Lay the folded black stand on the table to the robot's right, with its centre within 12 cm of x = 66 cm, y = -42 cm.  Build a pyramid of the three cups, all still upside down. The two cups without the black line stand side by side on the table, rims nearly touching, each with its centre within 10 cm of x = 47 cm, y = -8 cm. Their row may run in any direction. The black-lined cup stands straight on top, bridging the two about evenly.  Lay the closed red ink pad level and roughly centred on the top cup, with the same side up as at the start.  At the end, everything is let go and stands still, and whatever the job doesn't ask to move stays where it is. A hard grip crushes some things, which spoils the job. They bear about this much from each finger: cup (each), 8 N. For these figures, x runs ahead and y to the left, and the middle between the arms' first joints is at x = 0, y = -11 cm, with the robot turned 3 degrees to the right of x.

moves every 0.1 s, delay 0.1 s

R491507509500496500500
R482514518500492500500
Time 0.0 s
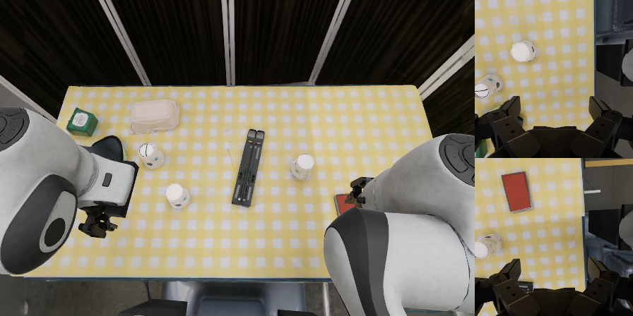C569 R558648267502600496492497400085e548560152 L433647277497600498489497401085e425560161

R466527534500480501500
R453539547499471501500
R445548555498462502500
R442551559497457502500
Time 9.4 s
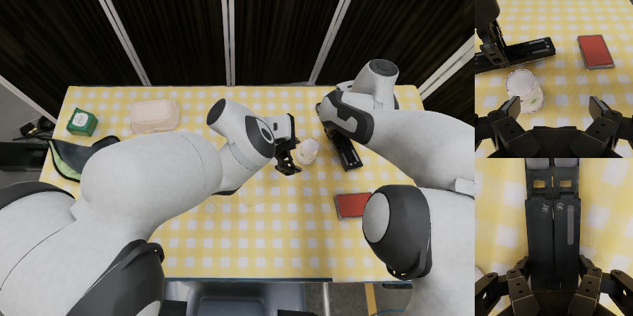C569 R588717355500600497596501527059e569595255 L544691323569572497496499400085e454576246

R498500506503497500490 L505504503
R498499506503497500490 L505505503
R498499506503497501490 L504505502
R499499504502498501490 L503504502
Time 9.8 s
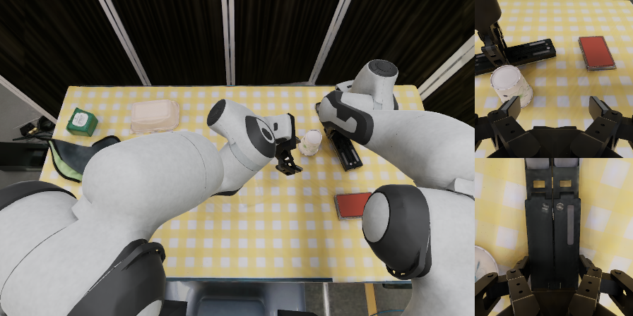C569 R587717356500600499596500528059e569595255 L545691323570571498497500400085e454576247

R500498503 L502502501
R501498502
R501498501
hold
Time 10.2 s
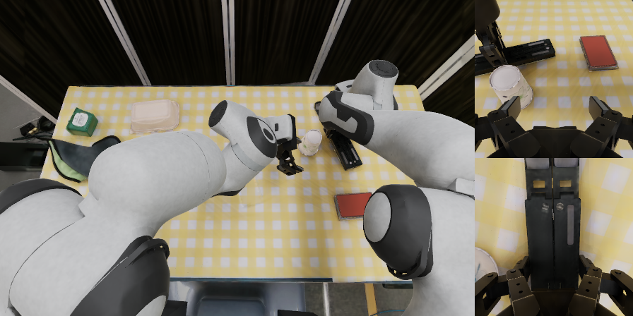C569 R587717356500600500596500529059e570595255 L546692324570571498497500400085e455577247

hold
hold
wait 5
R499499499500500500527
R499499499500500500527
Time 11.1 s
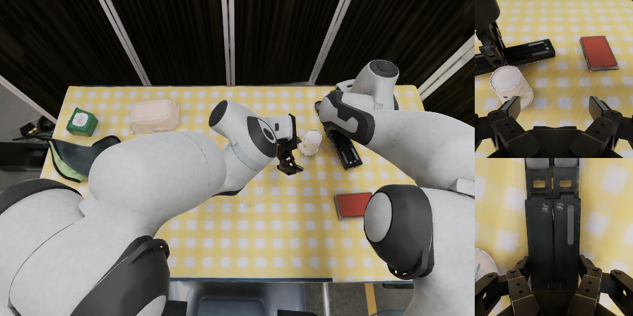C569 R587717357500600500596500529059e570595255 L546692324570571498497500400085e455577247

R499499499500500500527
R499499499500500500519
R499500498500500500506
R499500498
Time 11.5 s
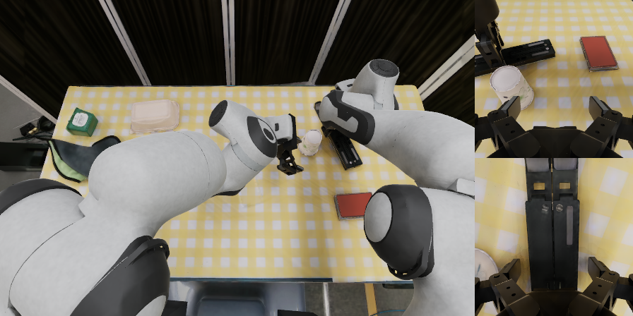C569 R587717357500600500596500529085e570595255 L546692324570571498497500400085e455577247

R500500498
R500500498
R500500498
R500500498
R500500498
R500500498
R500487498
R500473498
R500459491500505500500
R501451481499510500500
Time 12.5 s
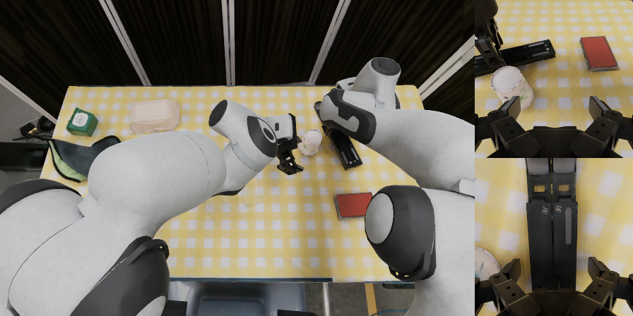C569 R588714357500600501596500529085e570593254 L546692324570571498497500400085e455577247

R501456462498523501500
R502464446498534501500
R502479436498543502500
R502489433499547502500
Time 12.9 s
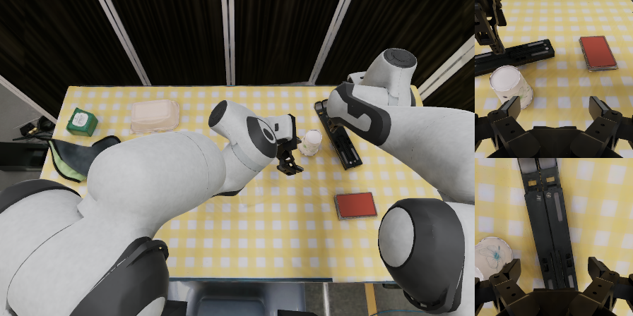C569 R589700347501600500600499503085e568581245 L546692324570571498497500400085e455577247

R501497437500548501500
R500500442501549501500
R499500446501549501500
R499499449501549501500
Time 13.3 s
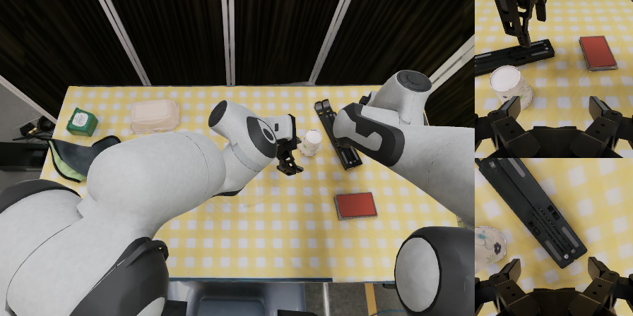C569 R591700329501600499590499456085e565571236 L546692324570571498497500400085e455577247

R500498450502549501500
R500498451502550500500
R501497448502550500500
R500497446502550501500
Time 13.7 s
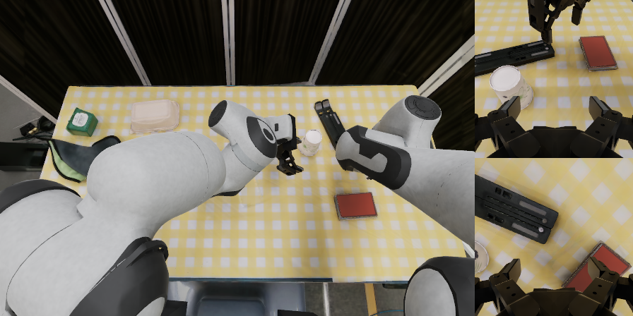C569 R592701315501600498563498422085e562565229 L546692324570571498497500400085e455577247

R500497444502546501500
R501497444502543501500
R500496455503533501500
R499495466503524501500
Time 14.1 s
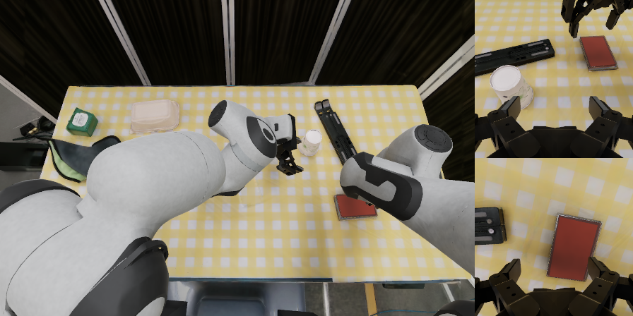C569 R593702296501600498519497402085e561560219 L546692324570571498497500400085e455577247

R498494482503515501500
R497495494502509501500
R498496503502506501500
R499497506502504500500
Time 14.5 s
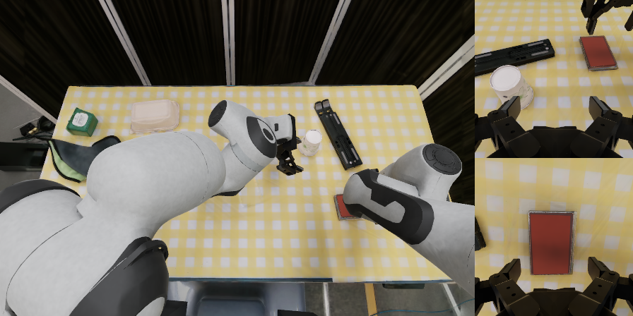C569 R593701290500600498509498400085e560558214 L546692324570571498497500400085e455577247

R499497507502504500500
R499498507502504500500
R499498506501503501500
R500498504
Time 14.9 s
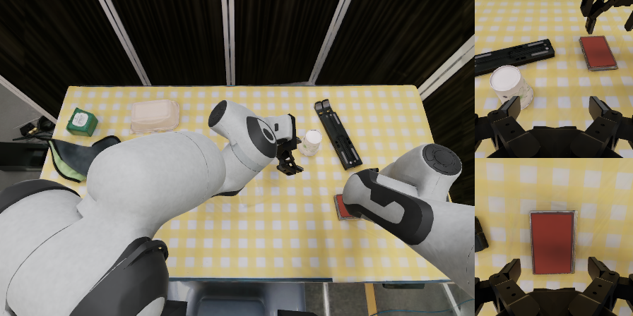C569 R592701291500600500507500400085e560558214 L546692324570571498497500400085e455577247

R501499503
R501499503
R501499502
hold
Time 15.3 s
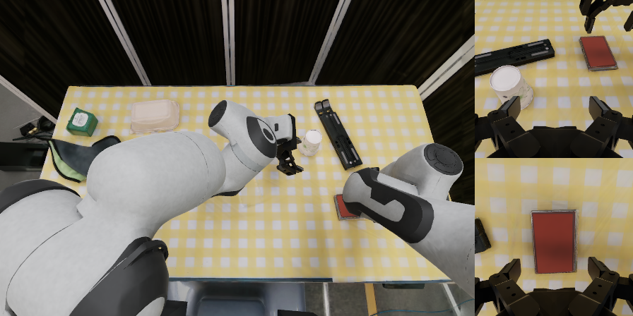C569 R592701291500600500505500400085e560558214 L546692324570571498497500400085e455577247

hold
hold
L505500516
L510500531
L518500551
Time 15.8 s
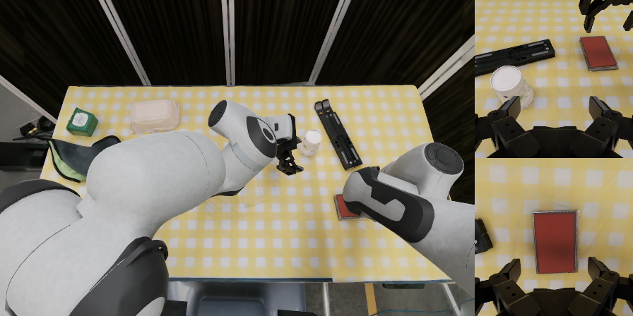C569 R592700292500600500505500400085e560558214 L546691324571571498497500400085e455577248

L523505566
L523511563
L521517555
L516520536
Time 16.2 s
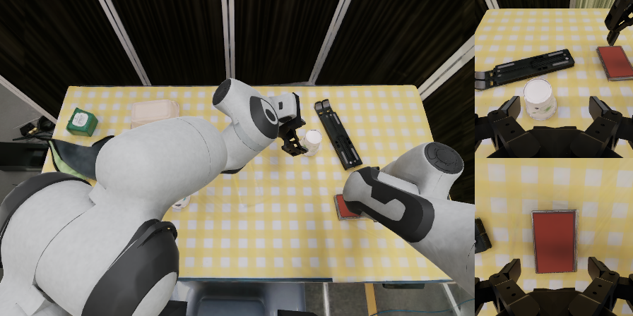C569 R592700291500600500505500400085e560558214 L550687341572569500499501400085e456583253

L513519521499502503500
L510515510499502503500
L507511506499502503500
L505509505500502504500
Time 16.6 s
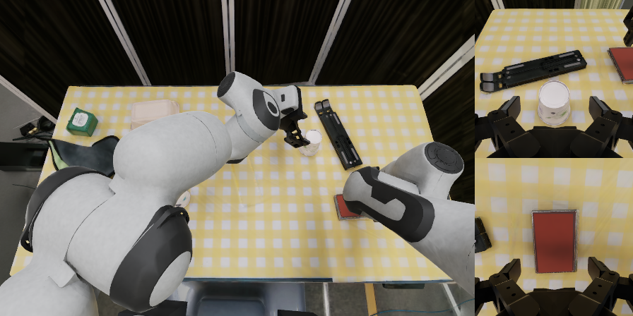C569 R592700291500600500506500400085e560558214 L552689345573569500499501400085e458589256

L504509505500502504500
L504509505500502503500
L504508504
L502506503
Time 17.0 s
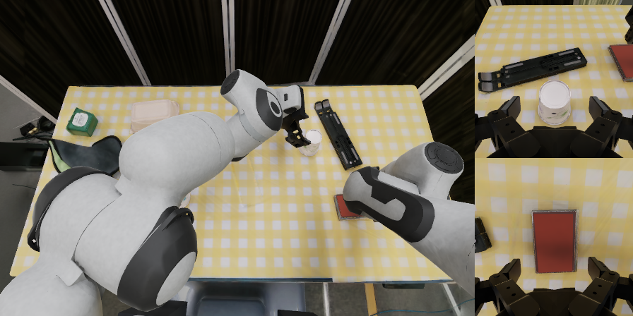C569 R592700291500600500506500400085e560558214 L554691345571571498497500400085e460590257

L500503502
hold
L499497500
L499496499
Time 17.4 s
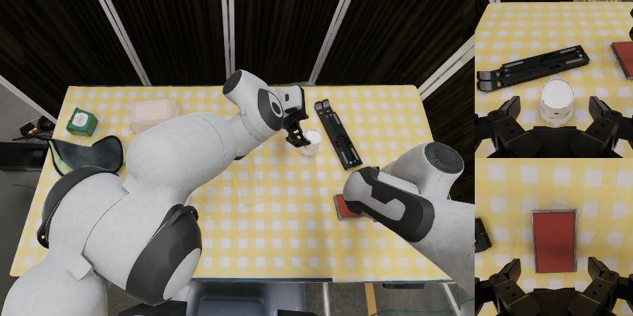C569 R592700291500600500506500400085e560558214 L554692346570571498497500400085e460592258

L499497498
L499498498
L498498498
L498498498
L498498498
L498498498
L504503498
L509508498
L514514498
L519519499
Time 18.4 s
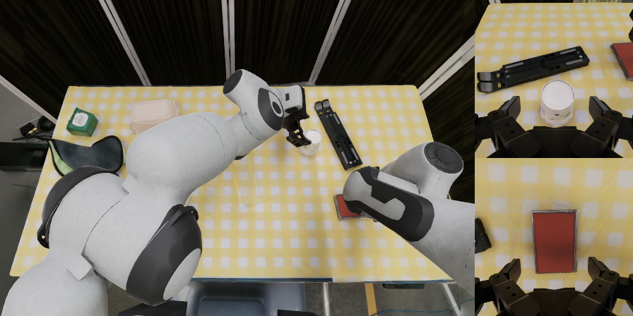C569 R592701291500600500506500400085e560558214 L555692346570571498497500400085e461592258

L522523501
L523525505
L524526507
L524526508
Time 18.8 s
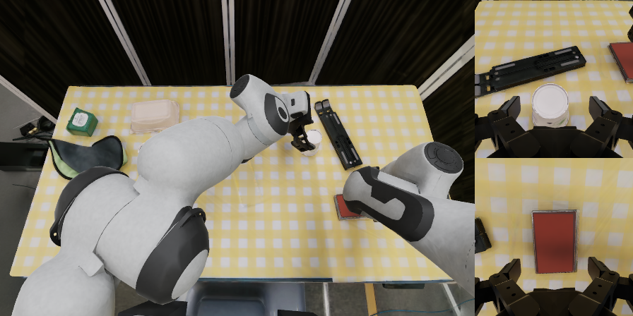C569 R592701291500600500506500400085e560558214 L559697343570571496495499400085e463596258

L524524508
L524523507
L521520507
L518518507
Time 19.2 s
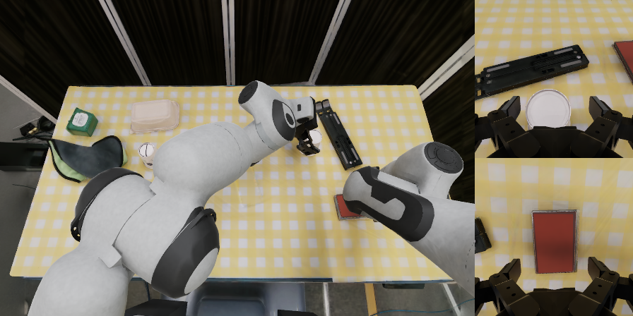C569 R592701291500600500506500400085e560558214 L564702343570571495495499400085e466600259

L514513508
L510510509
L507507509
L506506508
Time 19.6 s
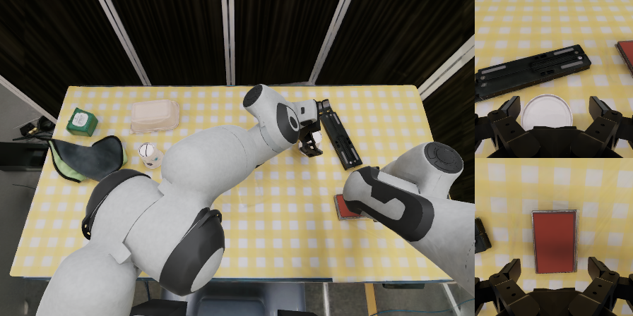C569 R592701291500600500506500400085e560558214 L566704342570571496495499400085e468603260

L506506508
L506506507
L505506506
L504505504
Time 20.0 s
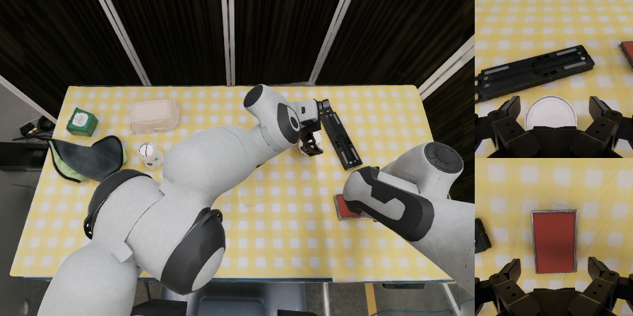C569 R592701291500600500506500400085e560558214 L567705344570571497496500400085e468604260

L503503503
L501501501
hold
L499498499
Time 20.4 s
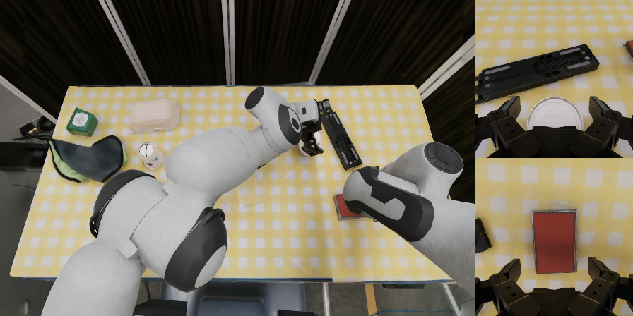C569 R592701291500600500506500400085e560558214 L568706345570571498497500400085e468606261

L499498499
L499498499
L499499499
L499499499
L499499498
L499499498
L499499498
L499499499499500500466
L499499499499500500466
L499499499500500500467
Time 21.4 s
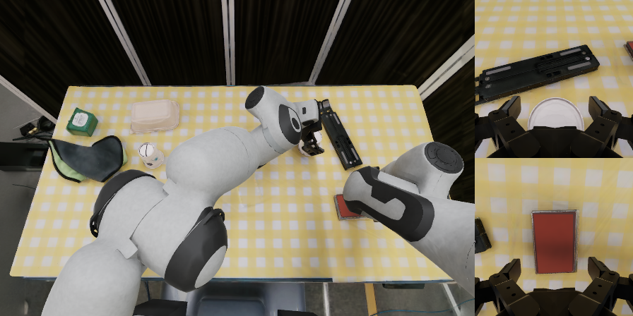C569 R592701291500600500506500400085e560558214 L568706345570571498497500400076e468606261

L499499499500500500483
L499499499
L499499498
L499499498
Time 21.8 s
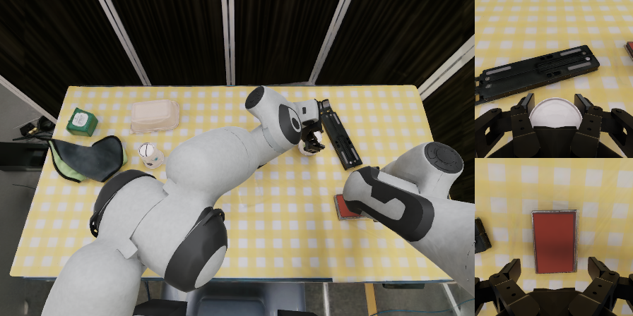C569 R592701291500600500506500400085e560558214 L568706345571571498497500400051e468605260

L499499498
L499499498
L499499498
L499499499
L498499499
L498489498
L498479498
L494471497
L490466494
L486470492
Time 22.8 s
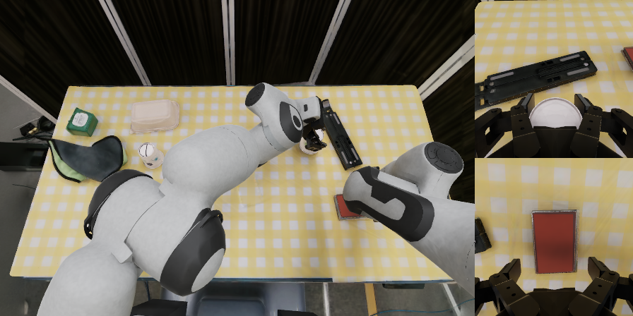C569 R592701291500600500506500400085e560558214 L568701345571571499497501400051e468602259

L483476490
L486487491
L490495493
L495500495
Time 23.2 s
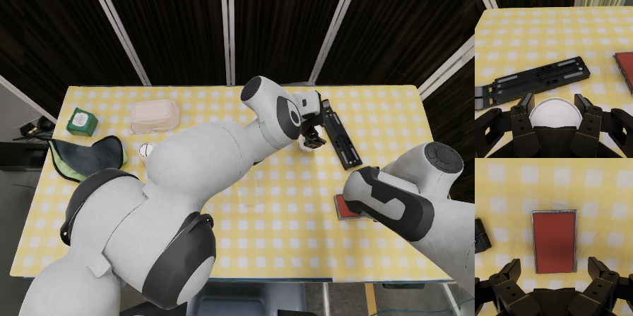C569 R592701291500600500506500400085e560558214 L565693343570571500498502400051e465595257

L498502497
hold
hold
L501498502
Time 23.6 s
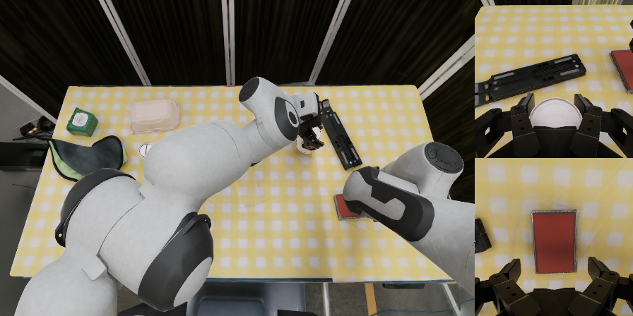C569 R592701291500600500506500400085e560558214 L563694342570571498497500400051e464594257

L502498502
L502498502
L502498502
L502498502
L502498502
L502499502
L502499502
hold
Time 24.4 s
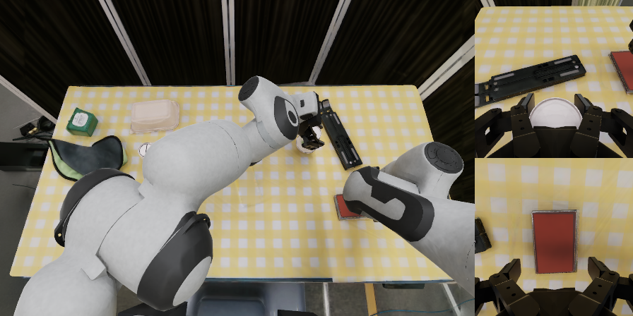C569 R592701291500600500506500400085e560558214 L564693342570571498497500400051e464594257

hold
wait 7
L488502493
L475502486
L452503472
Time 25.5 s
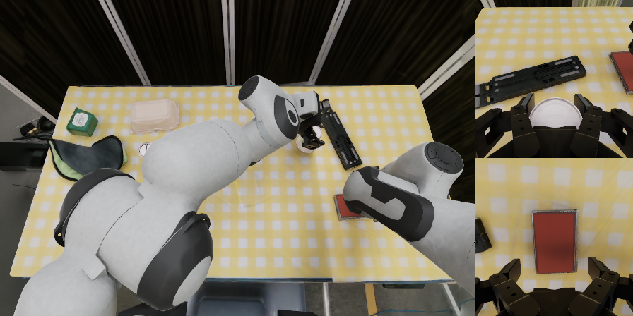C569 R592701291500600500506500400085e560558214 L563694342571571498497500400051e462593257

L433501460
L418497449
L411493443
L410492439501500503500
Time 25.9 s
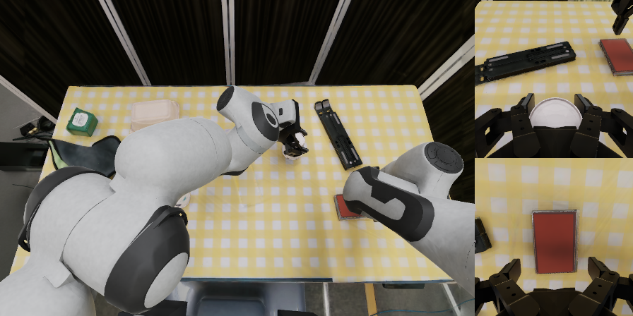C569 R592701291500600500506500400085e560558214 L545696335572569497497499400051e455585254

L410493437501500503500
L413494436501500503500
L415495436
L425499443
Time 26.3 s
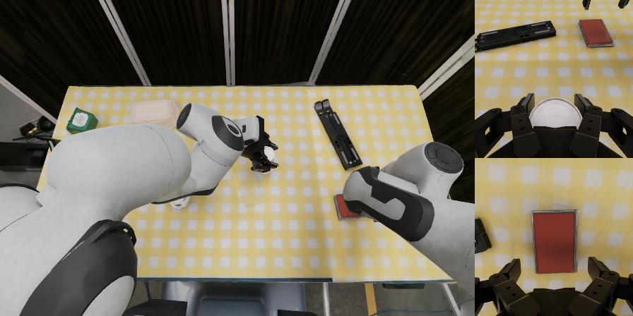C569 R592701291500600500506500400085e560558214 L521696321571570497497499400051e444573247

L434503449
L455509462
L471514473
L485515482
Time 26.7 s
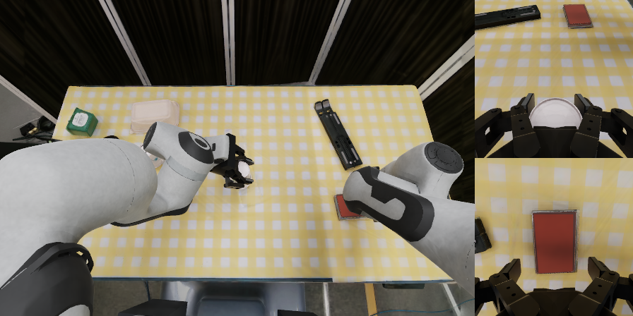C569 R592701291500600500506500400085e560558214 L506699311571571497497499400051e439567241

L491516488
L493515492
L494516494
L494517495
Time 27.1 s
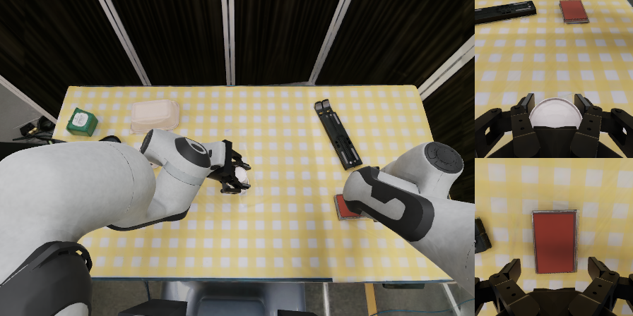C569 R592701291500600500506500400085e560558214 L505700310571570497497499400051e439567241

L494517496
L494514498
L494511499
L494509500
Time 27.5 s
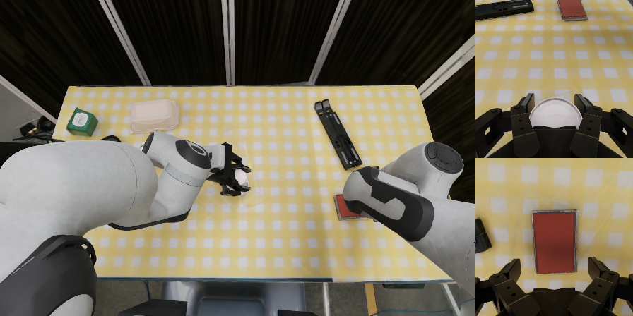C569 R592701291500600500506500400085e560558214 L505703308571570496496498400051e439568242

L494508501
L494508501
L494508501
L494507500
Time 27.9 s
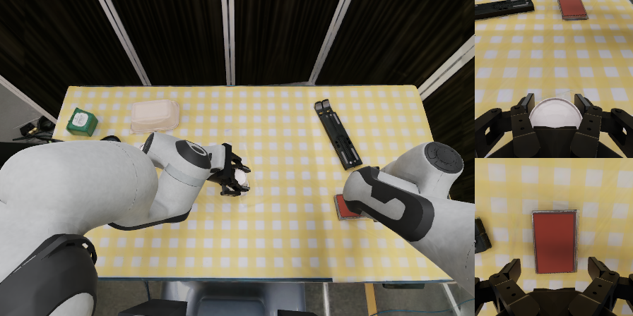C569 R592701291500600500506500400085e560558214 L505703309571570497497499400051e439568243

L496505499
L497503498
L499501498
L500500498
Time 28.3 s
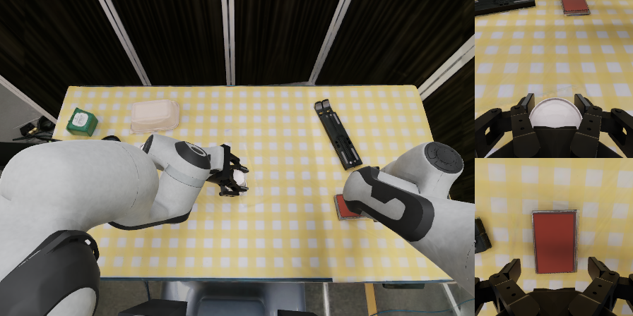C569 R592701291500600500506500400085e560558214 L504705309571571498497500400051e439569244

L500499498
L500499498
L500499498
L500499498
L500499498
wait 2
L499498500
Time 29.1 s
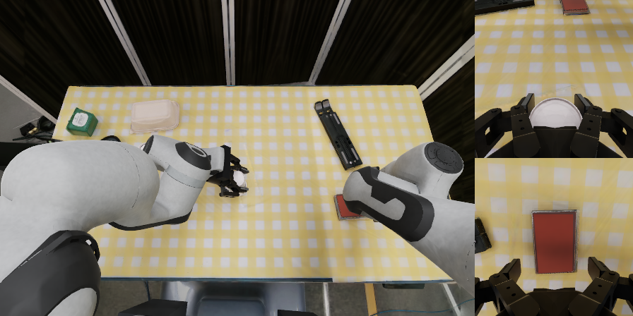C569 R592701291500600500506500400085e560558214 L504705309570571498497500400051e439569244

L499498500
L499498500500500500534
L500498500500500500534
L500498500500500500533
L500498500500500500520
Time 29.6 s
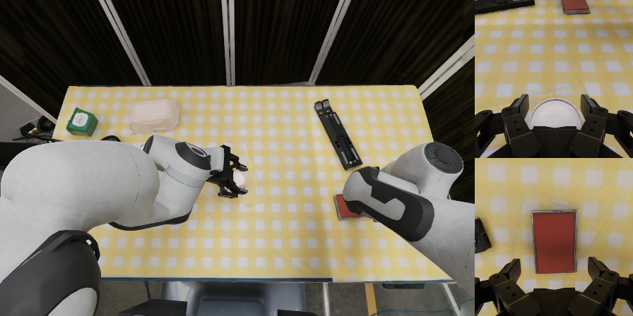C569 R592701291500600500506500400085e560558214 L504706309570571498497500400071e439569244

L500498500500500500507
L500498500
L500498500
L500498500
hold
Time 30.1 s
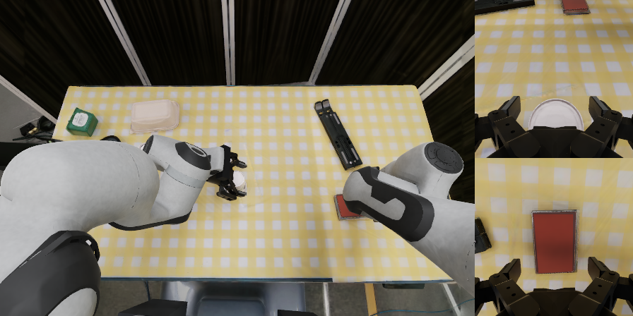C569 R592701291500600500506500400085e560558214 L504705309570571498497500400085e439569243

hold
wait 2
L493493497
L487487495
L480480495
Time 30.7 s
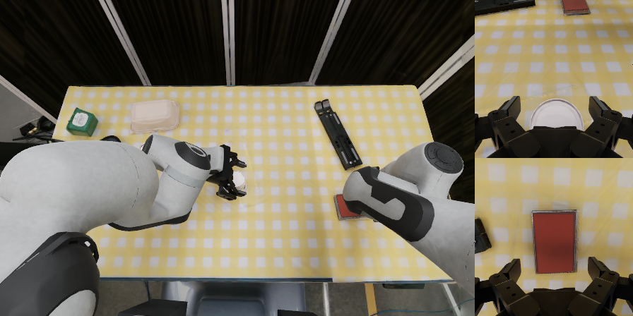C569 R592701291500600500506500400085e560558214 L503704309570571499498501400085e439567242

L477474495
L469467495
L463462495
L449465492
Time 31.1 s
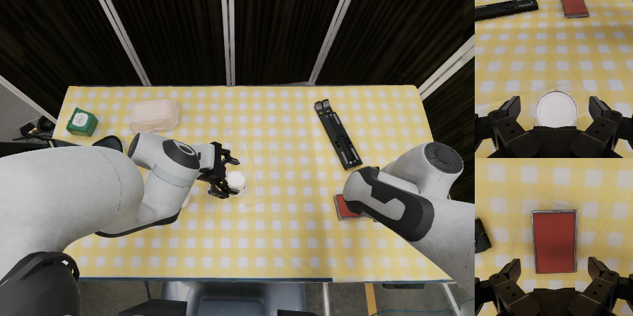C569 R592701291500600500506500400085e560558214 L496697309570571500498502400085e436563236

L437469488
L424483482
L416494478497501500500
L413502475498502500500
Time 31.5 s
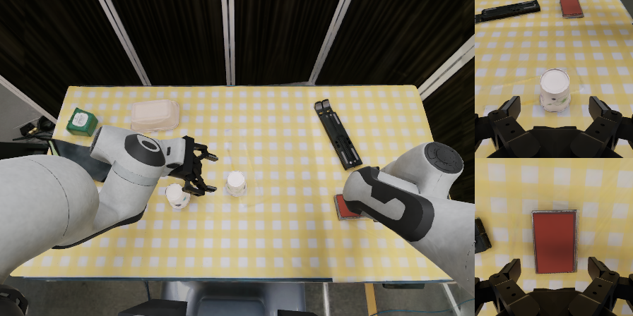C569 R592701291500600500506500400085e560558214 L479689308571571500499502400085e431559228

L414506475499503500500
L424507478499503500500
L434505481499503500500
L452504485499504501500
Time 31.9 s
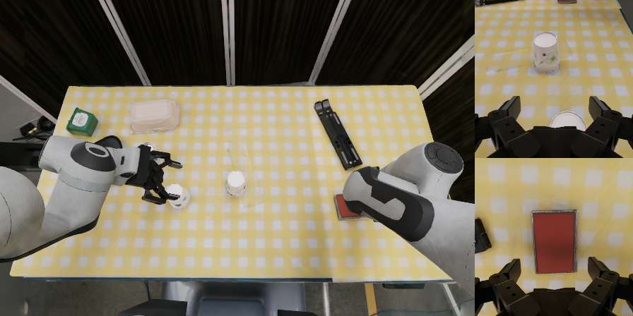C569 R592701291500600500506500400085e560558214 L451691302571571501500501400085e424558225

L465503488499504501500
L480502491499504501500
L490501494499504500500
L494501495499504500500
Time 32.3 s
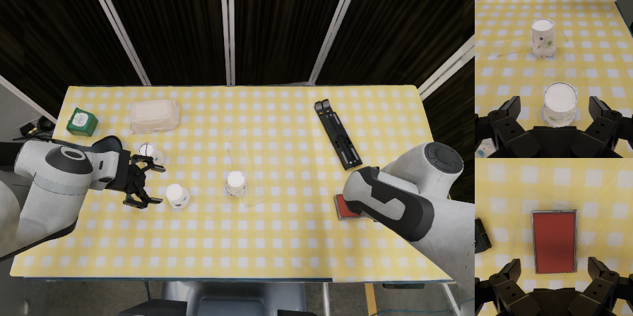C569 R592701291500600500506500400085e560558214 L443691301571571501500501400085e422558225

L495501495499504500500
L495501495499504501500
L494502496499504501500
L495501497500503500500
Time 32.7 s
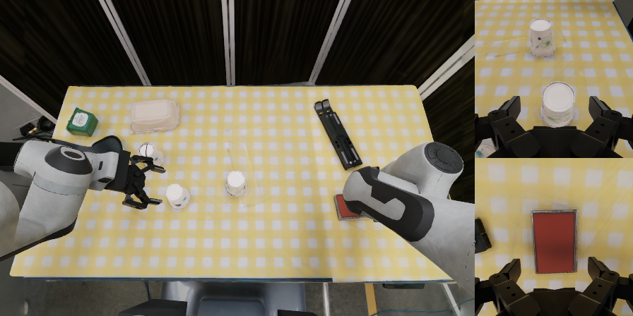C569 R592701291500600500506500400085e560558214 L443691300570571499498500400085e422558224

L497500500
L499500501
L500501502
L501501503
